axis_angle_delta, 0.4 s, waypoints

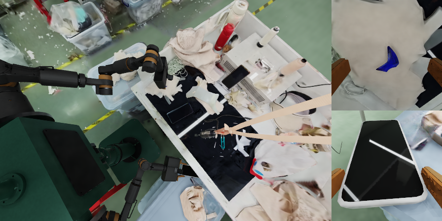R 334 -381 337, 55 -68 -48, -77 -63 0, 70. L 574 128 527, 13 -12 -98, -71 -70 0, 72. Camera 368 -141 1228, 14 17 -98, 79 -62 0

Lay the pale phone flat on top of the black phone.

right position: -0.9 0.3 0.8; rotation: -0.84 0.12 0.54 0.2; gripper: 2.8
left position: 0.0 0.0 0.0; gripper: 7.2
